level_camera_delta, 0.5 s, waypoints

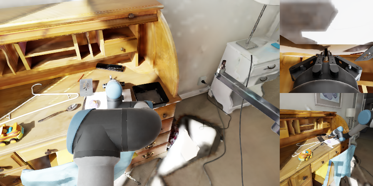R -156 726 830, -15 57 81, -98 0 -18, 12. Camera 759, 1 70 72, 100 -1 0

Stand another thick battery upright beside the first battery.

R500500500500500500517
